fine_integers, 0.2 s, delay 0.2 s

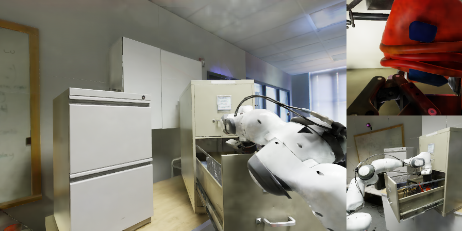R 526 -329 262, -3 -8 -100, 83 -56 2, 58. Camera 43 514 555, 81 -58 2, -58 -81 -3
52620,-32928,26200,27212,14536,-1044,5827

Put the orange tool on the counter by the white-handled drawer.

52389,-32927,26402,27356,14608,-578,1756
